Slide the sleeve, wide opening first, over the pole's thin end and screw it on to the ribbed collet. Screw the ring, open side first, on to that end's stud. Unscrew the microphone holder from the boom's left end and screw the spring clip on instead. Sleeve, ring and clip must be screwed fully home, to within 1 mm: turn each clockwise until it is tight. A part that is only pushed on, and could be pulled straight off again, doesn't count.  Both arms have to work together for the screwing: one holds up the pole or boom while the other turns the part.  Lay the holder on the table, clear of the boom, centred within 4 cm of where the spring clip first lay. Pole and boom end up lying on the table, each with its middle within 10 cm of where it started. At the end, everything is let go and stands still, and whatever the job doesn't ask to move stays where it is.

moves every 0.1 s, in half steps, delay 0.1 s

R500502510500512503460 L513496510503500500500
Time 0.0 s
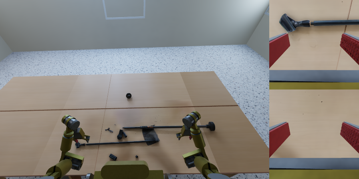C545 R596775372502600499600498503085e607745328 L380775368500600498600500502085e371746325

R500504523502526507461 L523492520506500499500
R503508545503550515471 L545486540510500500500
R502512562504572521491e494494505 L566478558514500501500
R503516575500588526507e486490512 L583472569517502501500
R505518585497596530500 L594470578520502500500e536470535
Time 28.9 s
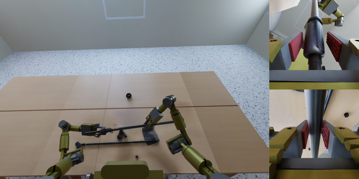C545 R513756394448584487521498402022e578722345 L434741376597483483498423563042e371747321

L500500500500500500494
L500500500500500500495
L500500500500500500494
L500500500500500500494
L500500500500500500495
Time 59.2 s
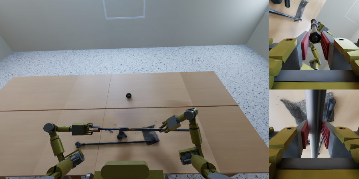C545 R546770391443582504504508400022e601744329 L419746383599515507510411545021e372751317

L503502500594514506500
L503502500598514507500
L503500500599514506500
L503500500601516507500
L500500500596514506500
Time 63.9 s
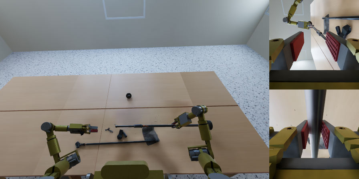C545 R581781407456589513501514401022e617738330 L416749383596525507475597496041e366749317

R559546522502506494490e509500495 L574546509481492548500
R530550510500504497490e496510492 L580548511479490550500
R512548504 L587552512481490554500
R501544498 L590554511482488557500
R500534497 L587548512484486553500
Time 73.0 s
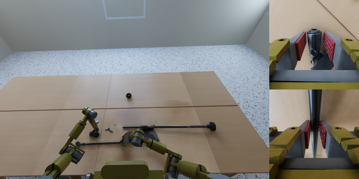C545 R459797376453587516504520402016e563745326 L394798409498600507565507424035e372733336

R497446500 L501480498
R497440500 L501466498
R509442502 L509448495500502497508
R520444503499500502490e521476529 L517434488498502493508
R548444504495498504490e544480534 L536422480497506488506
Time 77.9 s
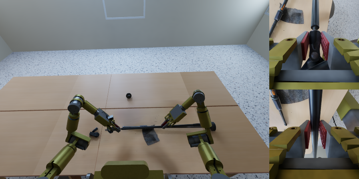C545 R546731378441577477517485403016e613714346 L465716365561578484522464409021e387711348

L501498498460492492490
L500498497442490490490
L500496497430488489490
L500494497424486487490
L500494497420484486490e485522491
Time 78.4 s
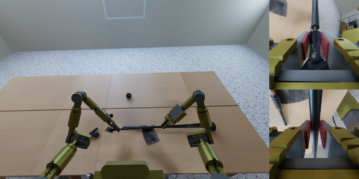C545 R546731378441577477518485403016e613714346 L465716364569557456525424440021e387713347

L500494497415482485490e483534487
L497496500417484486490
L499496502420486486490
L500496500421484487490
L499498502423484486490
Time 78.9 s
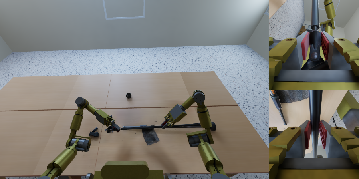C545 R546731378441577477518485403016e613714346 L465714364582504442517403517021e385725341

L494500501425486485490
L493500500427486487490
L487500497445490490490
L481500495465494493490
L477498497482496497490
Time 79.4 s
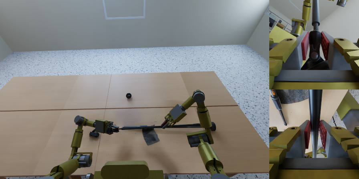C545 R546731378441577477517485403016e613714346 L462713364586464464502431573021e385749323

L474498495494498498490
L480498497e479506491
L488498499e480502497
L496500499
hold
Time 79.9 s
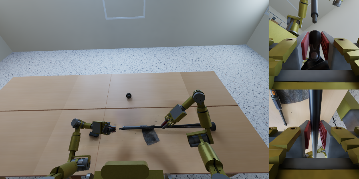C545 R546731378441577477517485403016e613714346 L458712364586461467500436577021e382752319

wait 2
L502512504510494503490
L504524508522490504490
L509548517542484507490
L515570527561476512490
L514582534576476516490
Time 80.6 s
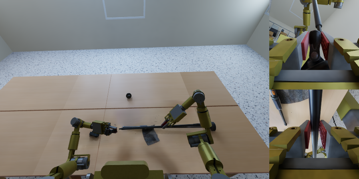C545 R546731378441577477517485403016e613714346 L459720366591473468496418557021e381751320

L518592536585478518490
L519594537587486519490
L518596536588492520490
L518594536589498523490
L518596536589504526490
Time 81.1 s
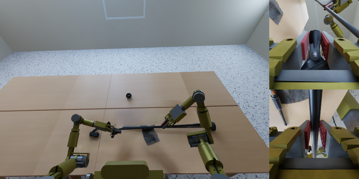C545 R546731378441577477517485403016e613714346 L464746376596514477508403475021e380748323

L518596536586512526490
L517596533584518529490e514504501
L517594533582526531490e516500505
L519594535580530534490
L514592531567530531490
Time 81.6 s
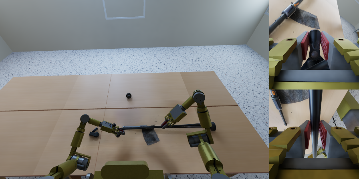C545 R546731378441577477517485403016e613714346 L468773387584554491517460410021e381748324

L514590524556530528490
L509578515537520521490
L504568505519512512490
L502552504508506506490
L501538498
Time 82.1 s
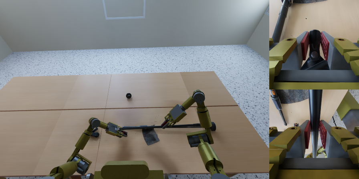C545 R546731378441577477517485403016e613714346 L471794393571571501501500400021e383750323

L501522498
L500512500
L500504500
hold
hold
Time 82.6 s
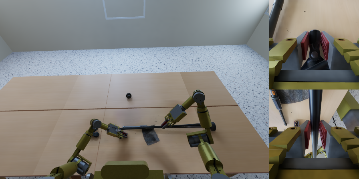C545 R546731378441577477517485403016e613714346 L471798393570571501501500400021e383750323

hold
L500500500500500500521
L498500499500500500521
L498500499500500500520
L500502500500500500506
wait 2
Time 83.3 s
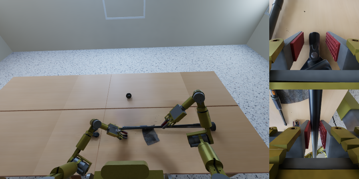C545 R546731378441577477517485403016e613714346 L471798392570571501501500400041e383750322

hold
L500498500
L500496500
L500482500
L500470500
L485454503500496497500
L468442506500492497500
L434448510498484499500
L406454514495478496500
